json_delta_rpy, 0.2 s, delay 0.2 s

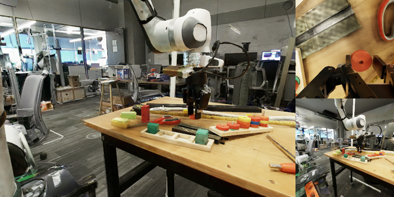R 580 59 38, -2 -1 -100, 33 94 -2, 35. Camera 61 -302 233, 63 75 -21, 76 -65 -3

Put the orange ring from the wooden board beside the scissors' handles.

{"arm": {"position": {"x": 0.1, "y": 0.5, "z": -4.2}, "grip": 0.00}}
